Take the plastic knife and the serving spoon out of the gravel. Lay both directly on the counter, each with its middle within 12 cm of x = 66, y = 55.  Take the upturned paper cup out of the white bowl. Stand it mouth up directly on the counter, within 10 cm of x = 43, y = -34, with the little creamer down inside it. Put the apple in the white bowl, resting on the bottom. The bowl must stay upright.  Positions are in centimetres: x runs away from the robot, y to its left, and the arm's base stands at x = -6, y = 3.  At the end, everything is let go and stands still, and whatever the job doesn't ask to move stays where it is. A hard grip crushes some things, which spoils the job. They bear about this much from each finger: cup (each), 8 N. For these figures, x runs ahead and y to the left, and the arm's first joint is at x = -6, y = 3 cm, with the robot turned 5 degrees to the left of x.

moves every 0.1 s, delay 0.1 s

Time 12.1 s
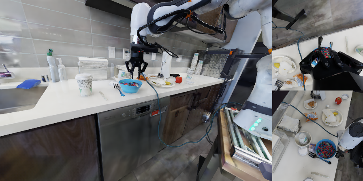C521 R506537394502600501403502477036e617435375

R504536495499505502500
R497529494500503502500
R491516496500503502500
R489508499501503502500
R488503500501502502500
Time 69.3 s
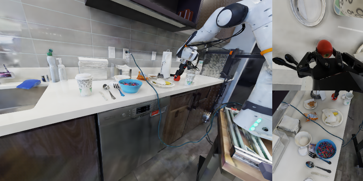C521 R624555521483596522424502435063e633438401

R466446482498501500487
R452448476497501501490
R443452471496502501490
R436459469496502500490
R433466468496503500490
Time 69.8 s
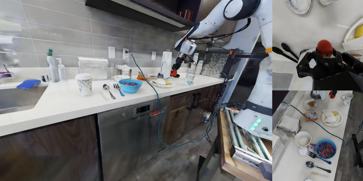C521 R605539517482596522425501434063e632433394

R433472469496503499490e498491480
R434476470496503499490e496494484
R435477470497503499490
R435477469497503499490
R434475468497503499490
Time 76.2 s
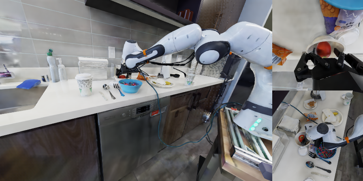C521 R472556468479587545410501457082e589481378

R507456484
R510442480
R513432478
R515433478
R516437480
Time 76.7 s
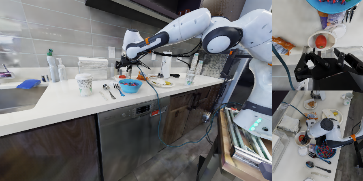C521 R473535462477586546410499457082e591469372

R515454484
R512469489
R508485494
R505496498
R503500500
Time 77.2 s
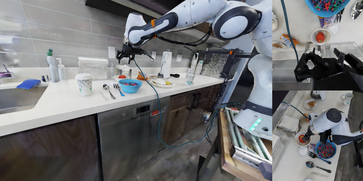C521 R476522457478587545409498458082e594459368

R502501501501498498500
R500499501502498499500
R500498501502498499500
R499498501
R499498501
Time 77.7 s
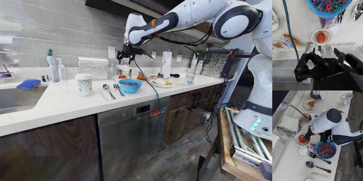C521 R477522457479587545410500457082e595459368

hold
hold
hold
hold
hold
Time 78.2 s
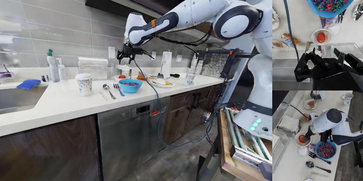C521 R477522457479587545410501456082e595458368

hold
hold
hold
hold
hold
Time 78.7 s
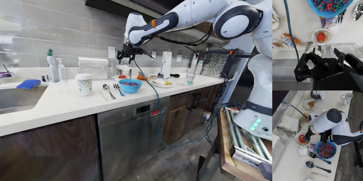C521 R477522457479587545410501456082e595458368

hold
hold
hold
hold
hold
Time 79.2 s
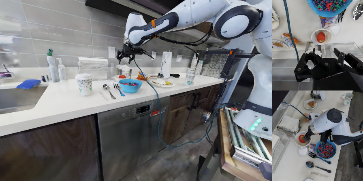C521 R477522458478586546410500456082e595458368

done
